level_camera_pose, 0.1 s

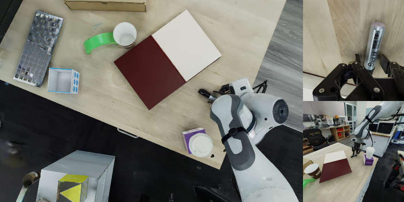R 257 1012 50, -30 94 16, -46 1 -89, 44. Camera 1026, 0 100 4, 100 0 0
R564753262470594516454501411044

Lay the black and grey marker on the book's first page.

R564752262470594516454500411044
